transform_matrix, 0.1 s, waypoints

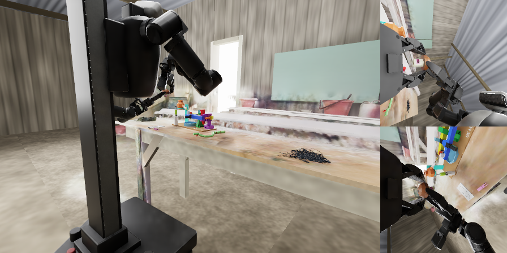R 358 140 256, 52 61 -59, -60 76 26, 54. L 359 143 253, 46 -73 50, -80 -59 -12, 54. Camera -577 -840 258, 76 62 -18, 63 -77 0
right matrix: -0.612 -0.596 0.519 0.358 -0.219 0.759 0.614 0.140 -0.760 0.262 -0.595 0.256; gripper: 0.054
left matrix: -0.376 -0.802 0.464 0.359 0.344 -0.586 -0.734 0.143 0.860 -0.116 0.496 0.253; gripper: 0.054

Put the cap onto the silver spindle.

right matrix: -0.611 -0.597 0.520 0.358 -0.223 0.760 0.611 0.140 -0.760 0.257 -0.597 0.257; gripper: 0.039
left matrix: -0.365 -0.807 0.465 0.359 0.340 -0.580 -0.740 0.143 0.867 -0.112 0.486 0.253; gripper: 0.042
